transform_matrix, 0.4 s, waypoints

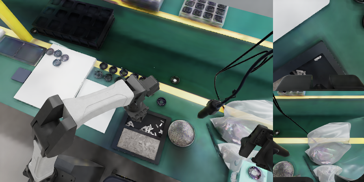R 340 -303 227, 74 1 -67, 1 -100 0, 73. L 333 58 31, 0 2 -100, 85 -53 -1, 3. Camera 151 -3 762, 38 16 -91, 38 -93 0
right matrix: 0.667 0.011 0.745 0.340 0.005 -1.000 0.010 -0.303 0.745 -0.003 -0.667 0.227; gripper: 0.073
left matrix: 0.527 0.850 -0.002 0.333 0.850 -0.526 0.017 0.058 0.014 -0.010 -1.000 0.031; gripper: 0.003

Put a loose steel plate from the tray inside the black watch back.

right matrix: 0.669 0.011 0.744 0.340 0.005 -1.000 0.010 -0.303 0.744 -0.003 -0.669 0.227; gripper: 0.074
left matrix: 0.758 0.631 0.168 0.368 0.628 -0.775 0.076 0.040 0.178 0.048 -0.983 0.067; gripper: 0.000
